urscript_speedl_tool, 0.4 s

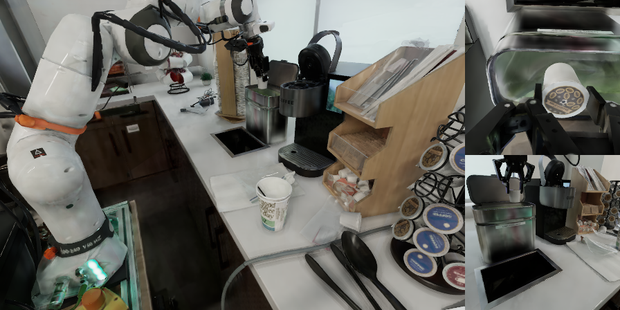R 110 200 997, 23 97 9, -38 0 92, 49. Camera 480, -4 49 87, 100 8 0

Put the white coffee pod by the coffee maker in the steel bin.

speedl(in_tool([0.000, 0.001, 0.001, 0.00, 0.00, 0.00]), a=5)
rq_move(227)
